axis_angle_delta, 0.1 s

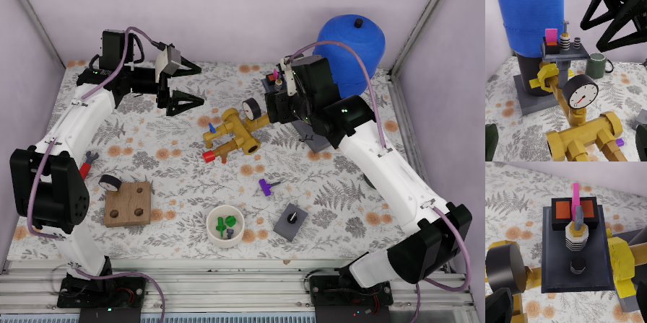R 377 -129 306, 74 20 -64, 31 -95 5, 79. L 403 76 312, 11 -97 -22, -99 -11 1, 92. Camera -161 4 956, 49 -4 -87, -1 -100 4

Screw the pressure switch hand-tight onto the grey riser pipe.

right position: 0.4 0.2 0.3; rotation: 0.03 0.99 -0.17 3.5; gripper: 8.0
left gripper: 9.3
